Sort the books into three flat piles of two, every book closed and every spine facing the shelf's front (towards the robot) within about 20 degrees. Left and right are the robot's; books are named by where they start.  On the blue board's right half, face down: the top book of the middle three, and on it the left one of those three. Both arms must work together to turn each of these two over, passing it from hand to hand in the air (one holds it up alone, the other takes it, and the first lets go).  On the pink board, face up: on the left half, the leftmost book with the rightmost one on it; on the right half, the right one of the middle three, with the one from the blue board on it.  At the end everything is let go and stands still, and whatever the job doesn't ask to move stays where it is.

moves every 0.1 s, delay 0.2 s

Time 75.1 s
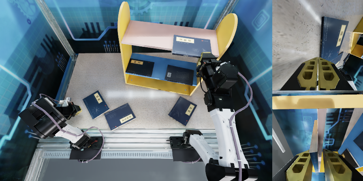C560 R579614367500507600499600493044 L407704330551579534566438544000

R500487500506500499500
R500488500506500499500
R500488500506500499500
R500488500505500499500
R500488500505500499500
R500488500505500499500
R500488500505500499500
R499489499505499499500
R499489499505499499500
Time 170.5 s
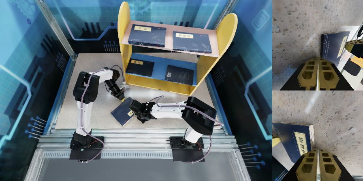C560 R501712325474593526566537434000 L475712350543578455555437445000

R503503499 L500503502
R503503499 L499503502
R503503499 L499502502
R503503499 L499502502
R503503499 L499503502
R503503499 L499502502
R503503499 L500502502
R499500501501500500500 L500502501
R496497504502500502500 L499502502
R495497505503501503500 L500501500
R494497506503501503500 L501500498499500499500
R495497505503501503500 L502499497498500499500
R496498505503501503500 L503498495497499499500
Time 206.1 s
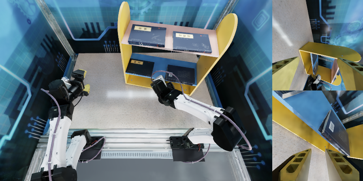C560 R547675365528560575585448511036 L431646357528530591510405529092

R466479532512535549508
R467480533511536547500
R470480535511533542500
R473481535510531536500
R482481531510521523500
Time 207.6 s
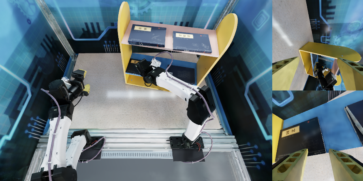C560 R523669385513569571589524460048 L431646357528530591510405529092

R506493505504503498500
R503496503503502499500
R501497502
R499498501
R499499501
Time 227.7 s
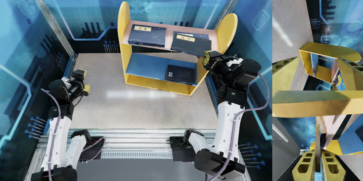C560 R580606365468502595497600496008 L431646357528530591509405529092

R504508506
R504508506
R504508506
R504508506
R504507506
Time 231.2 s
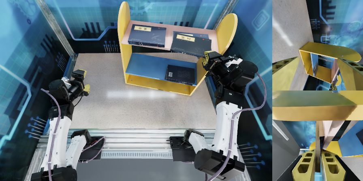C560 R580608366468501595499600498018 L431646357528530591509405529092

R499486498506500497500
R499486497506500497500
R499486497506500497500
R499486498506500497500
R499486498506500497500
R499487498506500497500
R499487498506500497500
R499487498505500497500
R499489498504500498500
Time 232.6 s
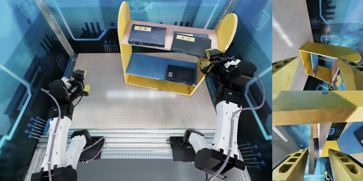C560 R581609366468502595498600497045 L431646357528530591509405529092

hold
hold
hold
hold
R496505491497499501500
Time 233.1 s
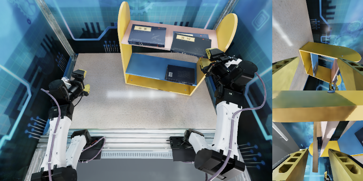C560 R580608366468501595499600499045 L431646357528530591509405529092

R493508483495499502500
R490509475495498503500
R489512472494498503500
R491513474495499503500
R492515477495499503500
R512530491487517504500
R531543504478536505500
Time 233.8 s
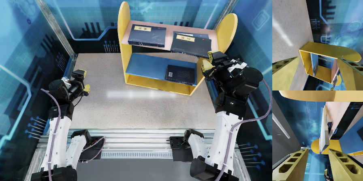C560 R577601354470495595503600506045 L431646357528530591509405529092

R528543511477539505500
R520533509480537503500
R515522504484533501500
R512517503486531500500
R490514507487517501500
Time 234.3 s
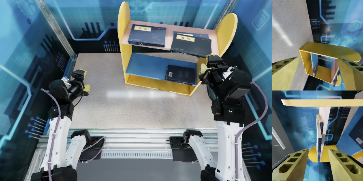C560 R576605354498507600501600493045 L431646357528530591509405529092

R467512511488503501500
R474514509490500501460
R490516506492502501460
R504519503492505500474
R506516501493504500500
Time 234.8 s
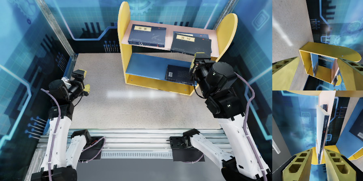C560 R565604357501514599501599486003 L431646357528530591509405529092

R504516501494503500500
R502515501494502501500
R501514502495502501500
R500511502496501500500
R500509502497500500500
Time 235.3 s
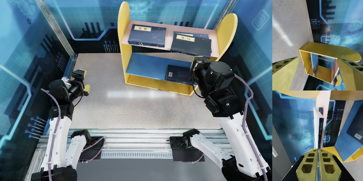C560 R567606356504516599499599484000 L431646357528530591509405529092

R499507502
R498505502
R499504502
R499504502
R499503501
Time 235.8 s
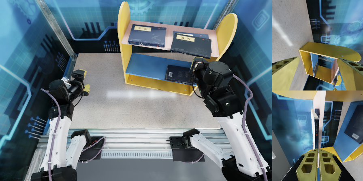C560 R567607357505519598499598481000 L431646357528530591509405529092

R498502501
R498501501
hold
hold
hold
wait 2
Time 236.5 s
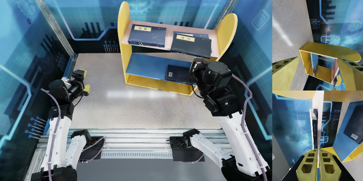C560 R567608357505519598499598481000 L431646357528530591509405529092

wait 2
R498497502
R497495504501499500500
R497493508
R497490510503498500500
R500487512504498501500
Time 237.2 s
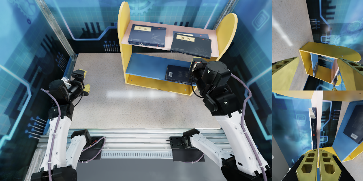C560 R566610358505521598500598479000 L431646357528530591509405529092

R502482513506498501500
R502480513507498501500
R501479513507498501500
R500478513507498501500
R501477514507499500500
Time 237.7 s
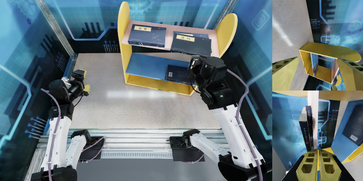C560 R568613364505524597500597476000 L431646357528530591509405529092

R502476513507500500500
R503476513507500500500
R503477507507500500500
R503477503507500500500
R501477500507500500500
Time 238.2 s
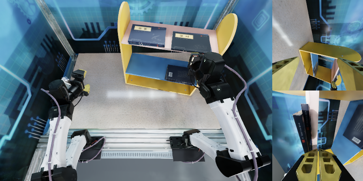C560 R569614370505526596500597474000 L431646357528530591509405529092

R500476500507500500500
R500476500508500500500
R500477500507500500500
R500477499507500500500
R500479500507500500500
R500485500505500500500
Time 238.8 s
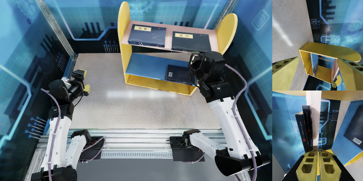C560 R569612370505524597500597476000 L431646357528530591509405529092

R499492500
R500497499
hold
R500504500
R500504500
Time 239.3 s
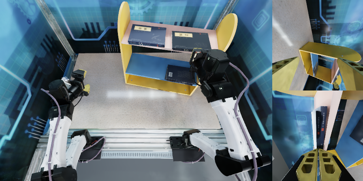C560 R569607370505518598499598482000 L431646357528530591509405529092

R500504500
R501504500
R500504500
R501504500
R501504500
R501504500
R500504500
R497504489
R495504477
R495504467499501500518
R496504461499501500518
R499507463498503501540
R500511466497504501538
R500515469495504500540
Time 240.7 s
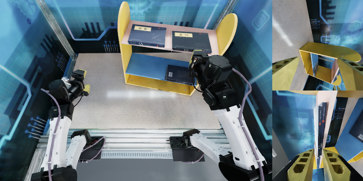C560 R565604359502515599500599485029 L431646357528530591509405529092

R501516469495505500540
R504514478495505500532
R508514488496506500515
R510514496496506499500
R507513498496505499500
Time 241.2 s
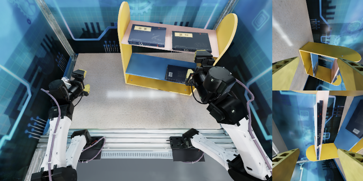C560 R563604349501516599500599484091 L431646357528530591509405529092

R506512498496504500500
R505512498496503500500
R503510498497502500500
R501507499
R501502499
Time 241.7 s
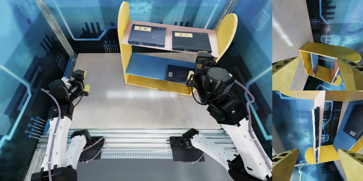C560 R565607349505519598500598481091 L431646357528530591509405529092

hold
hold
hold
hold
hold
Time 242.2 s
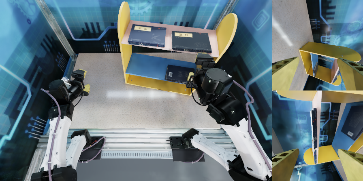C560 R565607349506519598500598481091 L431646357528530591509405529092

hold
hold
hold
hold
hold
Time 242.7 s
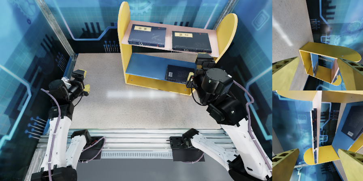C560 R565607349506519598500598481091 L431646357528530591509405529092

hold
hold
hold
hold
hold
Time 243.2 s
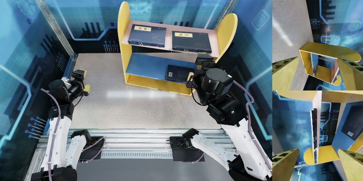C560 R565607349506519598500598481091 L431646357528530591509405529092

done
